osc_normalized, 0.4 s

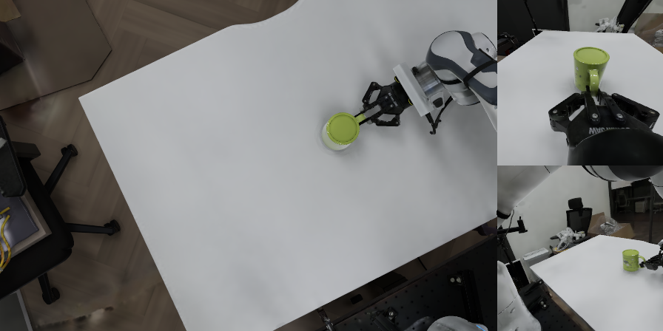R 599 -97 45, -1 87 -50, 100 1 0, 18. Camera 526 274 1249, 9 -4 -100, -48 -88 0

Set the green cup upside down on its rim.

[0.005, 0.001, -0.004, 0.006, 0.001, -0.002, 0.99]
